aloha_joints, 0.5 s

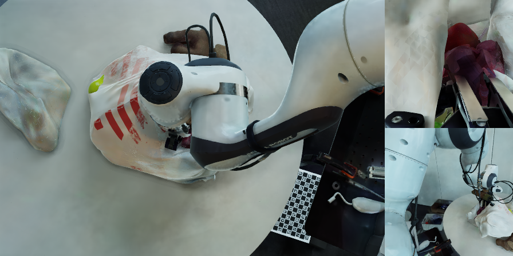R joints 11 31 11 -111 -8 137 18, 560 221 144, -8 -1 -100, -13 99 0, 24. Camera 472 361 1045, 7 -16 -98, -91 -41 0
[0.185, 0.536, 0.191, -1.932, -0.134, 2.389, 0.309, 0.27]

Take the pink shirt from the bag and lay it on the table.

[0.180, 0.515, 0.198, -1.956, -0.130, 2.392, 0.306, 0.00]
